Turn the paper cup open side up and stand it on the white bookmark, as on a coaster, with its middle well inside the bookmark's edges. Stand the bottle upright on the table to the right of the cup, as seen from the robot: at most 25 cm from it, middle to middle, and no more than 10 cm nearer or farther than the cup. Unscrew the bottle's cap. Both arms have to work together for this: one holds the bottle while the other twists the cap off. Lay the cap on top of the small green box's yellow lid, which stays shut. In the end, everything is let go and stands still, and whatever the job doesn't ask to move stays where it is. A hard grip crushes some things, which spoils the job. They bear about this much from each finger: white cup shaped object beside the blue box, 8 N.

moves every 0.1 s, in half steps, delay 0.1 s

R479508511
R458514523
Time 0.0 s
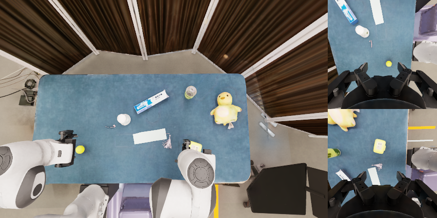C582 R524690221501600497493497400085e517603105 L401686232502600501496501400085e392603113

R417528545
R384542563
R359552577
R350558583
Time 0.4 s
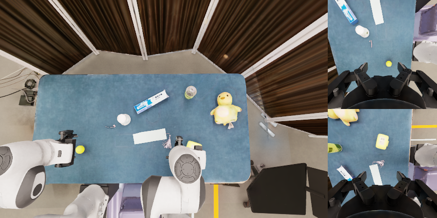C582 R514692226502600499495499400085e517601110 L401686232502600501496501400085e392603113

R348560587498504504500
R348562591498504504500
R348562591498504504500
R348562591496504504500
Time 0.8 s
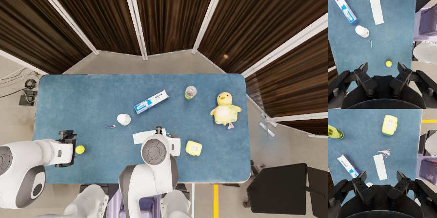C582 R493699237503600501495501400085e515597126 L401686232502600501496501400085e392603113

R346562590496504506500
R346562592496504504500
R350564595
R350564595
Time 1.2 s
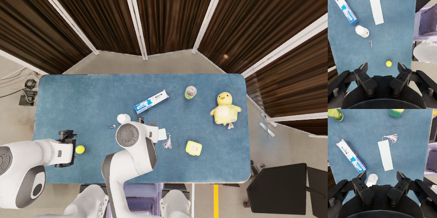C582 R471706248501600500495500400085e512596147 L401686232502600501496501400085e392603113

R350566595
R348568597500502502500
R370590584
R393610571
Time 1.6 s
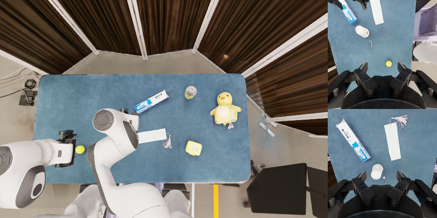C582 R450714259500600500495500400085e508600167 L401686232502600501496501400085e392603113

R433612548
R462604534
R483570523
R493538518
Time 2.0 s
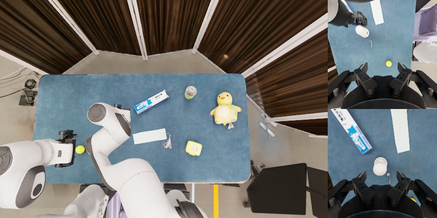C582 R440728265499600499495499400085e504608182 L401686232502600501496501400085e392603113

R493514514
R493504512
R493504510
R496506508
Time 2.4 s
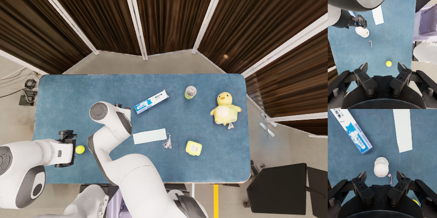C582 R440731266499600499495499400085e503610185 L401686232502600501496501400085e392603113

R498508506
R498508504
R498508504
R500504502
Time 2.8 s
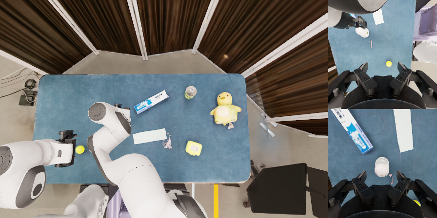C582 R439731266500600500494500400085e503610185 L401686232502600501496501400085e392603113

hold
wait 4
R500520498
R500542496
R500564496
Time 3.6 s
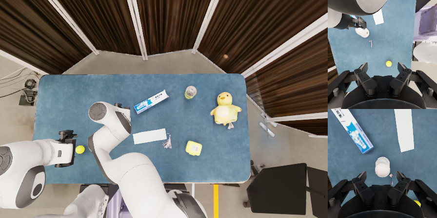C582 R439732267500600500494500400085e502611186 L401686232502600501496501400085e392603113

R500580494
R501572492
R501558492
R502532494
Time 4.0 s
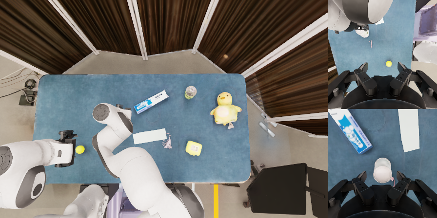C582 R439742267500600500494500400085e501614190 L401686232502600501496501400085e392603113

R502512496
R502500498
R502498498
R504498498
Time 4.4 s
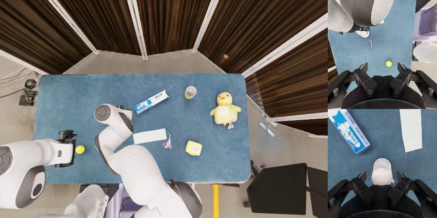C582 R439746267500600500494500400085e500616192 L401686232502600501496501400085e392603113

R504498496
R504498496
R504498496
R504498496
R504498496
R502498496
R502496496
R502496496
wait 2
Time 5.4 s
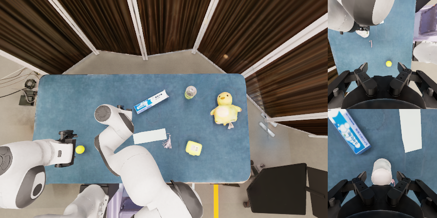C582 R439745266500600500494500400085e500615191 L401686232502600501496501400085e392603113

R500502500500500500473
R498504500500502500473
R498504500500502500475
R498504500500500500484
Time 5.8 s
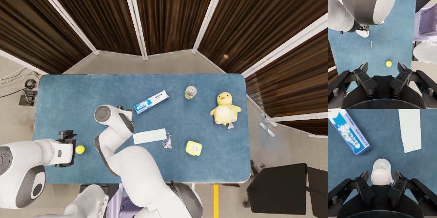C582 R439745266500600500494500400069e500615191 L401686232502600501496501400085e392603113

R498502500498500500493
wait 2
R498508502
R498514502
R498518502
R498524502
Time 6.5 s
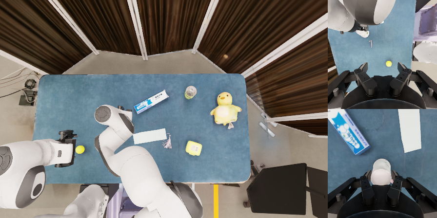C582 R439745266500600500493500400058e500615191 L401686232502600501496501400085e392603113

R496526502
R496526504
R494522506
R494516506
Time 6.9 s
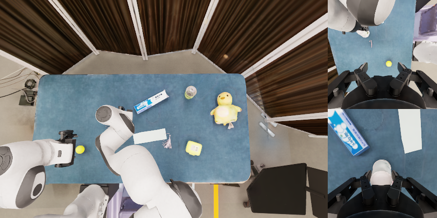C582 R440748265500600499493499400058e500616192 L401686232502600501496501400085e392603113

R494514506
R494514506
R494514506
R494514506
R494514506
R494512506
R496512506
R496510506
R496510506
R496510506
R496510506
R496508506
R496508506
R496508506
R496508506
R496508506
R496508506
R496508506
R496486506 L503498510500504494500
R496464506 L505494520499510488500
R498422504500500502500 L512490537500518476500
R500382502500500504500 L517488553498526466500
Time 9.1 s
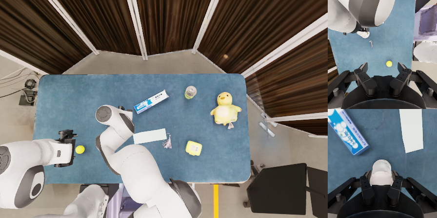C582 R439748266500600500493500400058e500616192 L401686232504600501494501400085e392603114

R514360495495502522500 L522486570497532456500
R529352488491504542500 L523486582495538450500
R549364485488502557500 L525484588495542448500
R567382480488502565500 L524484590493544447500
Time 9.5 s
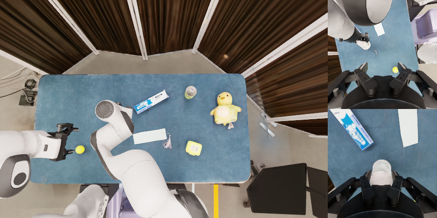C582 R438732269487599499490498401058e504611186 L403682240525597500480505402085e388600122

R568396476490502569500 L525482588491544447500
R562402474491502572500 L525482588491546447500
R552402469491502572500 L525480588493546447500
R542398471493500574500 L525482588495546448500
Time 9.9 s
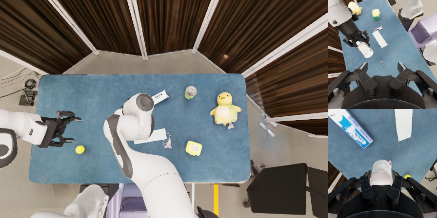C582 R448718271453588495486487402058e514604179 L407679251550586491463512408085e385596141

R534394470495500574500 L527482586495546450500
R530390470497502576500 L529482584495546450500
R524388463499504578500 L535482574497546450500
R523386459499504578500 L542482567497546450500
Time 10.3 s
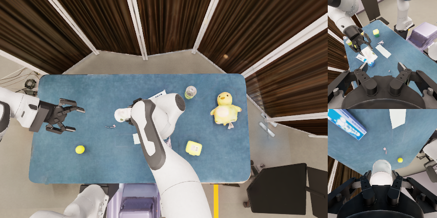C582 R455705269424565492489475404058e520602174 L411675261568570478449523417085e389597162

R517386453499506578500 L551484551497546448500
R513384449501506578500 L554484539497546448500
R509384446501508580500 L558484528497544448500
R510382444503510580500 L561482520497544446500
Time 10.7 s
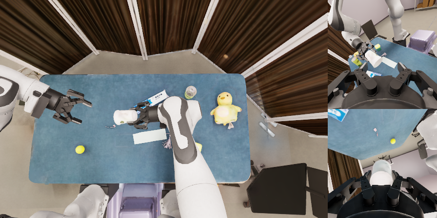C582 R459692265405531493496466406058e525602173 L420672266577550461440536428085e393602182

R510382444503512580500 L565480514499544446500
R512382445503514578500 L567480510500546444500
R513386447503516576500 L570478506500546442500
R515390451503516574500 L572478507498546442500
